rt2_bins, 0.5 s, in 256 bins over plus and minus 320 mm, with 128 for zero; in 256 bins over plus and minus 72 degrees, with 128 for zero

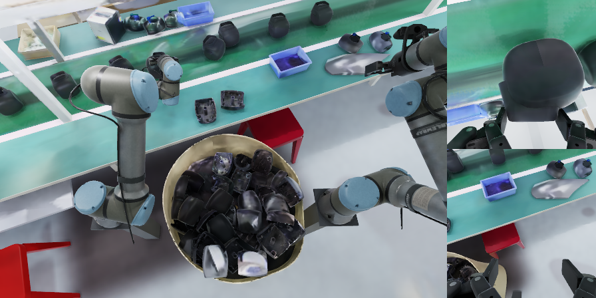R 367 -537 425, 47 0 -88, 0 -100 0, 88. L 754 322 121, 75 38 -54, -30 93 23, 70. Camera -239 13 1098, 43 -1 -90, -1 -100 0

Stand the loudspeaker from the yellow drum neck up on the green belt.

0 128 128 128 128 128 128 0 128 128 125 129 128 128 0
